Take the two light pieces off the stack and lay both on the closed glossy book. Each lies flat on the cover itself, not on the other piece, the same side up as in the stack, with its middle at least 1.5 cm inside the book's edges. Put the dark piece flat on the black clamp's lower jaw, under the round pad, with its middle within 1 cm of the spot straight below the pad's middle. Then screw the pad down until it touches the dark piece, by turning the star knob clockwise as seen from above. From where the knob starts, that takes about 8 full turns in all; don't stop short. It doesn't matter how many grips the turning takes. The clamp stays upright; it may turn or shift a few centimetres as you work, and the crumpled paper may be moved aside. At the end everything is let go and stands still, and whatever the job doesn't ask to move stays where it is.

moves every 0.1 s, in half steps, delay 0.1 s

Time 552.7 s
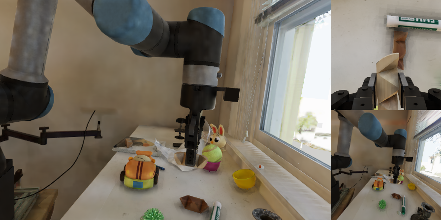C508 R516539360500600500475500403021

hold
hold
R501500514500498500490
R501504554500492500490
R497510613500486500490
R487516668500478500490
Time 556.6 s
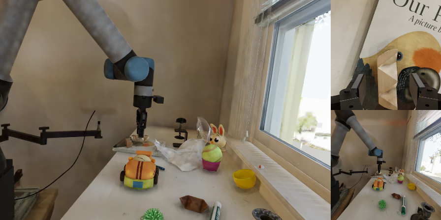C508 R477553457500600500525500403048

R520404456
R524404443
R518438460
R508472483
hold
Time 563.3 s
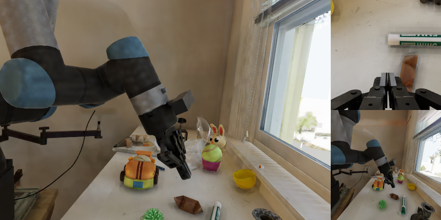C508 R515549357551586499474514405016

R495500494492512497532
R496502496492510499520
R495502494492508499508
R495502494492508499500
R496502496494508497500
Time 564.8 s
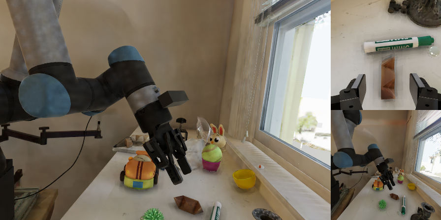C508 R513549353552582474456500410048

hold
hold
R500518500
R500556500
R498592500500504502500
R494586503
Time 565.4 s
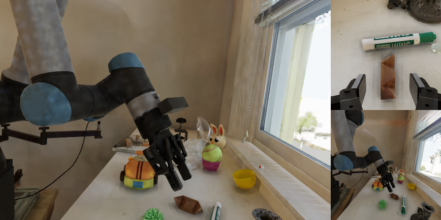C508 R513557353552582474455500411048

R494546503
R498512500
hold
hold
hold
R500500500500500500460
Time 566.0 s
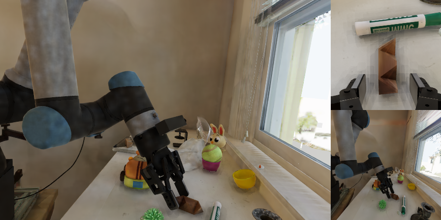C508 R512563354551582474454500411048

R500500500500500500460
R500500500500500500460
R500500500500500500470
R500500500500500500481
R500500500500500500481
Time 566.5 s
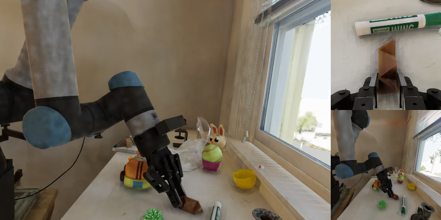C508 R512563354551582474454500411019

R500478500500500500481
R500456500
R501444506512494503490
R501448510525486506490
R501450514533482505490
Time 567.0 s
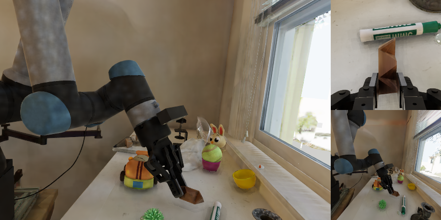C508 R512555355550585481457505410019

R501448514533482505490
R502450518533482505490
R502448522533482507490
R503450526533482507490
R503448526533482507490
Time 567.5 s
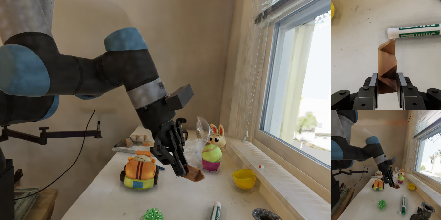C508 R512545360546588512470528409019

R503448530533482505490
R501448534533482505490
R502448536531482505490
R502448536533482507490
R502466522521488504490
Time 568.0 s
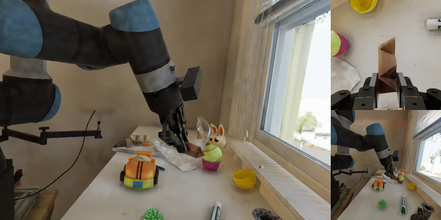C508 R513534367538583540481550416019

R503482510508494501490
R500496500
hold
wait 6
R503502510498496498490
R506510540491484493490
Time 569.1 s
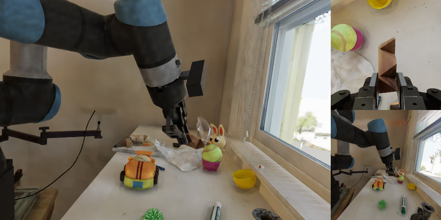C508 R513532369536582544483553417019

R510522583482466486490
R509534628476448478490
R502540663469436473490
R491542686467428467490
R476540697468426463490
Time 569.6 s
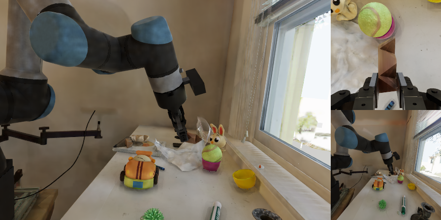C508 R514538398534584542527534410019

R461536695472428461490
R448530684474432462490
R444524660479442468490
R446518624485454475490
R461512576492472485490
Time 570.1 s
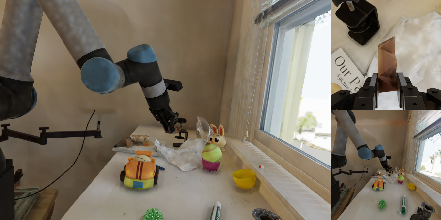C508 R504543437536582544574504432019

R481508532495488492490
R495506509
R498506500
R498506500
R498504500
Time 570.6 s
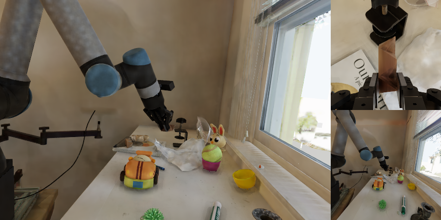C508 R502544441536582544577500436019

R498504500
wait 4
R502510504498500502490
R505518508494500505490
R507524509493500507490
R507522507491500507490
R507522507493500507490
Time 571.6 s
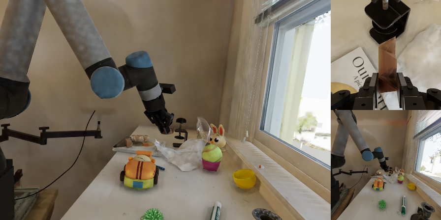C508 R503548443534585541577500436019

R507522507493500507490
R507522509493500509490
R507522509491500509490
R509522509491500509490
R509522509491500507490
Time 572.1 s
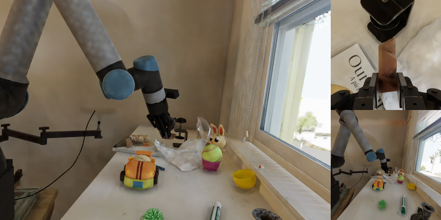C508 R504553444529589535577500436019

R509520511491502507490
R507518513491502507490
R510518515493500507490
R512516517495500507490
R512514519502498502490
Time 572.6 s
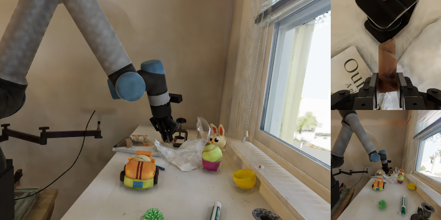C508 R506557447525592529577500436019

R512512519506498495490
R514512519511496491490
R514510519509498491490
R509506513508498495490
R507504511506498497490
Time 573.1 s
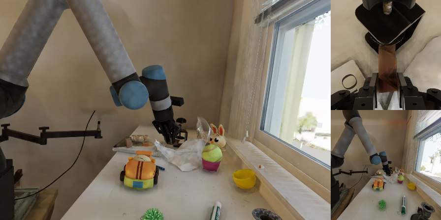C508 R509559451529589535578500437019

R509504511508498495490
R509504513508498495490
R509504511508498495490
R509504511506498495490
R511504511506498495490
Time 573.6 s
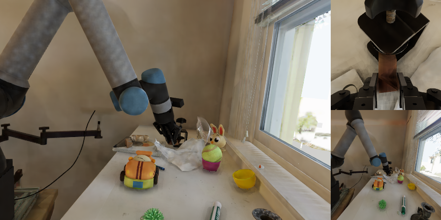C508 R511560454531586540579500438019

R509502509506498495490
R509500507504498498490
R509500507504498498490
R507502507
R507502507504498498490
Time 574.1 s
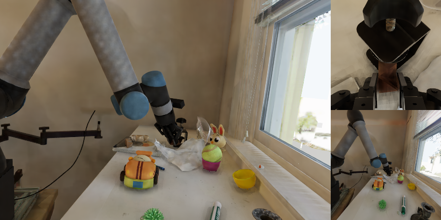C508 R512561456532584543580500440019

R507500505
R507500505
R507500505502498498490
R507500505
R507500505
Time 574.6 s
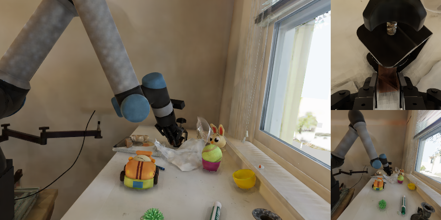C508 R513561457533583545580500441019

R507500505
R507500505502498500490
R505500506
R505500506
R507500505502500498490
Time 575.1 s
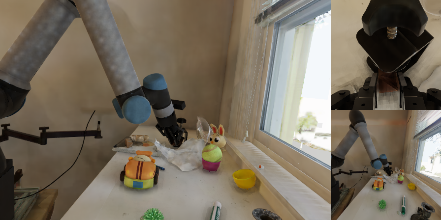C508 R514562458533583546581501441019

R507500505
R507500505
R504500504
hold
hold
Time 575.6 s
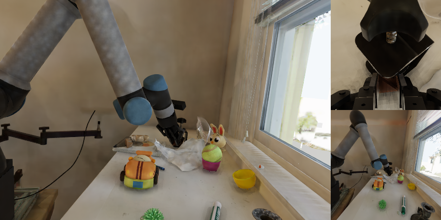C508 R515562458533582546581500441019

hold
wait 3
R500500500502498500514
R500500500502500500513
R500500500500500500513
R500500500500500500505
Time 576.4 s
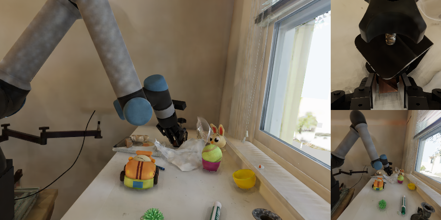C508 R515562459533582547581500441032

R491480487
R483460476
R481450472489500507526
R486454479476500517526
R495456488468500521524
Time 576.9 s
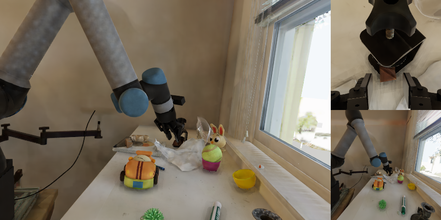C508 R512555455529586541581501442046

R499456494468500521512
R509454505470500521500
R511452513470500521500
R521444524470500521500
R523440532470500519500
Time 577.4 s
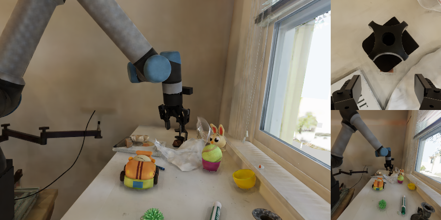C508 R513545456512598518581501442058

R532432543470500521500
R535428549470500521500
R524452534479500514500
R507482513490500505500
hold
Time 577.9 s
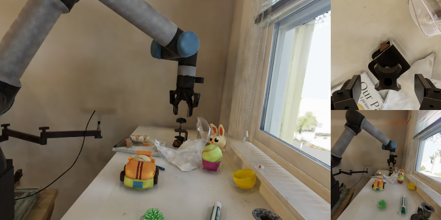C508 R519533464500600500581500442058

hold
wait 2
R500504500500488500500
R500508500500478500500
R500512500500472500500
R500510500500480500500
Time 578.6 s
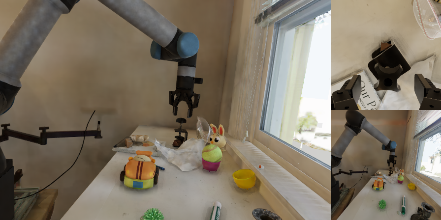C508 R519534464500600500587500450058

R500512498500482500500
R500512498500484500500
R500512498500482500500
R502510500500484500500
R502510500500484500500
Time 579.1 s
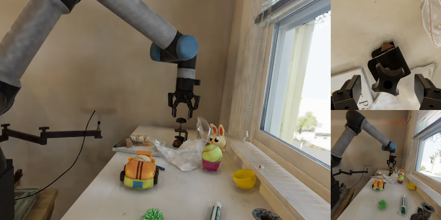C508 R519536464500600500593500463058

R502510500500488500500
R500508498500448500500
R500506498500408500500
R500506498500376500500
R502504500500376500500
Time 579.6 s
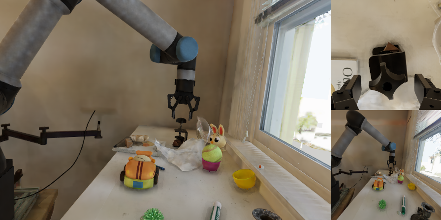C508 R519537463500600500599500513058

R502504500500376500500
R502504500500376500500
R502504498500378500500
R502506498500378500500
R500506498500378500500
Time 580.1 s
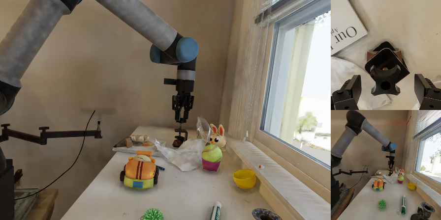C508 R519537463500600500543500590058

R500506500500376500500
R500506500500376500500
R502504500500376500500
R502504500500378500500
R502506500500378500500
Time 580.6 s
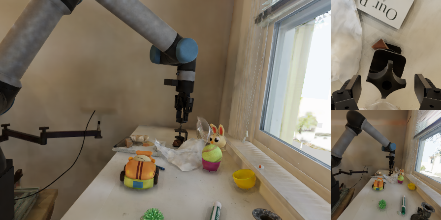C508 R519538463500600500448500585058

R502506500500378500500
R502506500500376500500
R500504498500376500500
R500504498500376500500
R500504498500378500500
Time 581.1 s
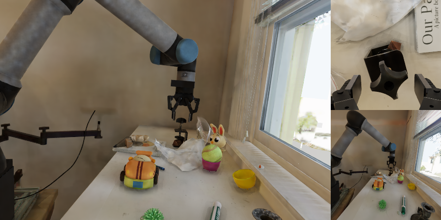C508 R519539463500600500400500502058

R502504500500378500500
R502504500500378500490
R502504500500376500490
R502502500500422500491
R502502500500468500500
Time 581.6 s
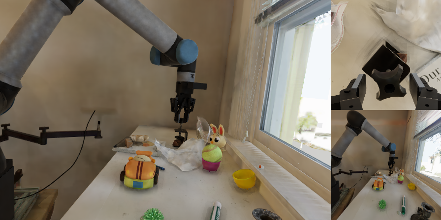C508 R519539463500600500439500421048

hold
hold
hold
R502502500500500500460
R502502500500500500460
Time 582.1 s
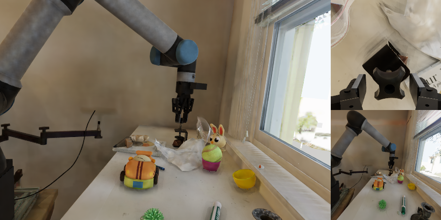C508 R519539463500600500439500421045

R502500500500502500460
R502500500500502500470
R500502500500512500470
R500504500500520500470
R500506500500528500490
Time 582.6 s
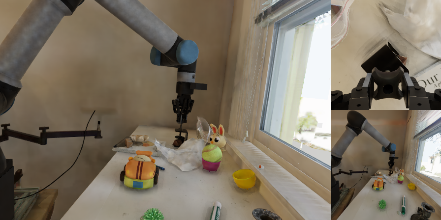C508 R519540463500600500434500425030

R500506498500564500490
R498506498500602500490
R498506498500630502490
R498506498500630502490
R496506498500630502490
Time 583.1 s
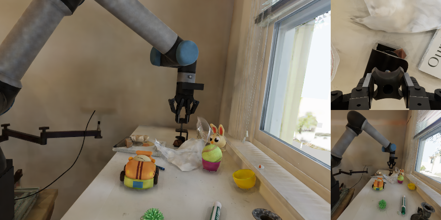C508 R520540463500600500400500492030

R496506498498630502490
R496506498498630502490
R496506498498630502490
R494508497500630500490
R494508497500630500490
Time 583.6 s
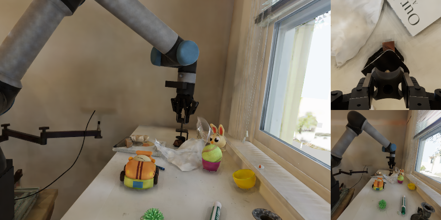C508 R520540464500600500443500582030

R496506498500628502490
R494506499500628504490
R494506499500630502490
R494508499498630502490
R494506499498628502490
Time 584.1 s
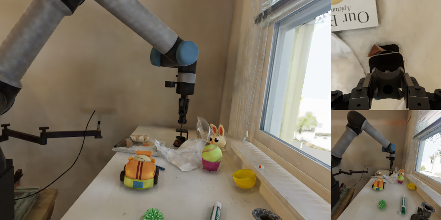C508 R520540464501600500543499590030

R494506497500628502490
R494506497500630502490
R494506499500630502490
R494506499500630504490
R494506499500628502490
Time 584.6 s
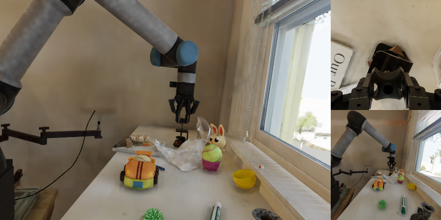C508 R520540464501600501600499509030

R494508499500630502490
R494508499498630502490
R494506499500630502490
R494506499500628502490
R494506499500628502490
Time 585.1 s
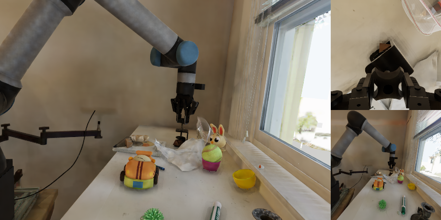C508 R520540463501600501558500418030

R494506499500628502490
R494506499500630502490
R494506499500630502490
R494506499500630504490
R494506499500628504490
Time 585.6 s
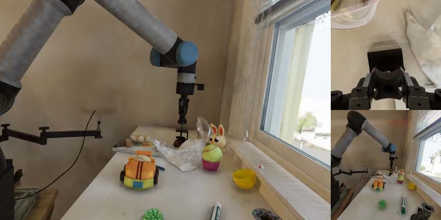C508 R520540463501600501459501409030

R494506499500628502490
R494508499498630502490
R494506499498630502490
R494506499500630502490
R494506499500628502490
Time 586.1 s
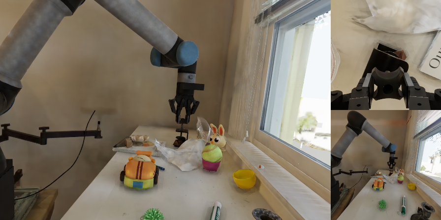C508 R520540463501600500401501490030

R494506499500628502490
R494506499500628502490
R494508499500630502490
R494506499500630502490
R494506499500630502490
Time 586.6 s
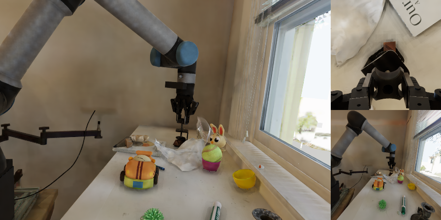C508 R520540463501600500441500581030

R494506499500628502490
R494506499500628502490
R494506499500628502490
R494506499500630502490
R494506499500630502490
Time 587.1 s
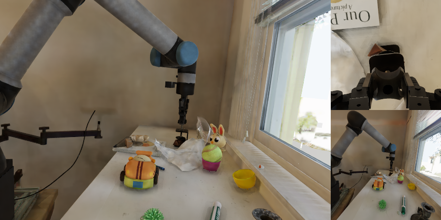C508 R520540464501600500540499592030

R494506499500630502490
R494508499500628502490
R494508499500628502490
R494506499500628502490
R494506499500630502490
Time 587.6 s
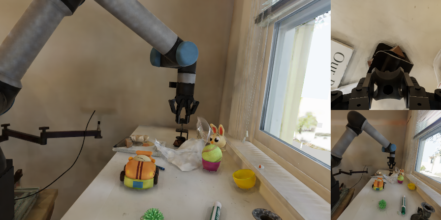C508 R520540464501600500599499512030

R494506499500630502490
R494506499500630502490
R494502499500582502526
R494498499500534502526
R494498499498498502526
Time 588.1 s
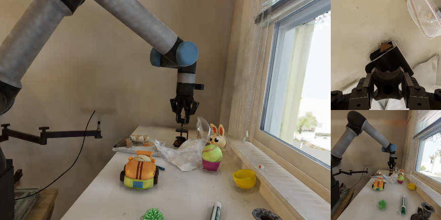C508 R520540463501600500579500438039

R494500499498500502518
R496498498500500502506
hold
R496500500
hold
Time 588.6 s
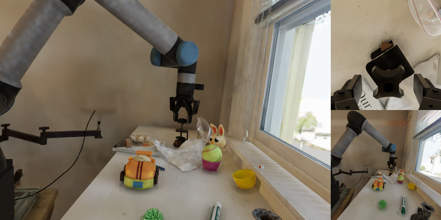C508 R520540463500600500579500439056

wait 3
R500498500500452500500
R500498500500406500500
R500498500500372500500
R500498500500374500500
R500498500500374498500
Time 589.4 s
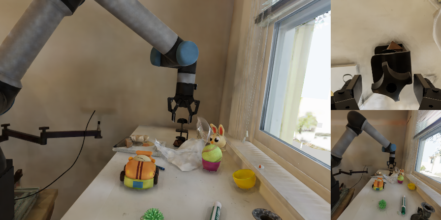C508 R519540463499600500600501502056

R502498500500374498500
R502498502500374498500
R502498502500374500500
R502498502500374500500
R502498502500374500500
